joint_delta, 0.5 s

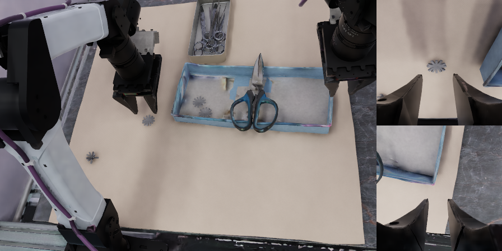R joints 36 112 98 -58 4 25, 331 -57 125, 27 13 -96, 21 -98 -7, 28. L joints 5 105 71 -50 -1 0, 308 335 40, 6 1 -100, 10 -100 0, 39. Camera -82 -29 703, 45 32 -84, 24 -94 -23

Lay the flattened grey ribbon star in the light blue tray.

L497543498502498502501
